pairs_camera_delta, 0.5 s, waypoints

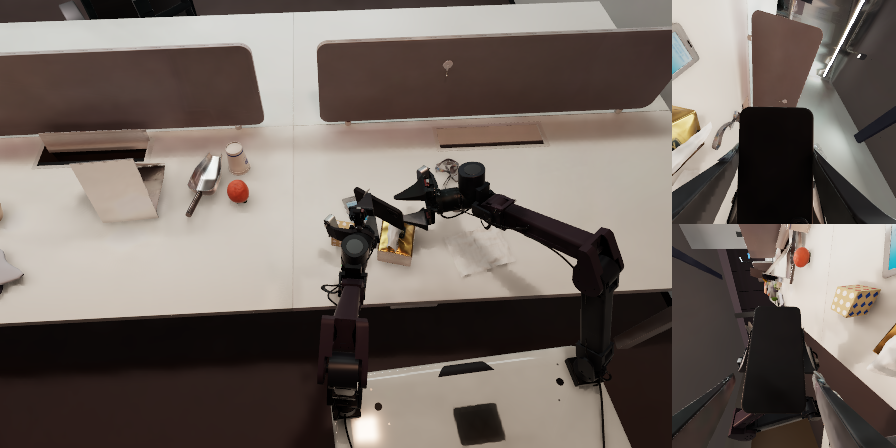R 164 -40 1090, -98 15 14, 20 58 79, 88. L 88 -45 1113, 25 -81 53, -19 -58 -79, 77. Camera 1149, 0 -53 -85

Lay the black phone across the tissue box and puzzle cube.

R: position x=+0 y=+0 z=-1 rotation rx=+0.1 ry=-0.1 rz=+0.0 | L: position x=+25 y=-1 z=-6 rotation rx=+0.1 ry=-0.1 rz=-0.1 grip=-41
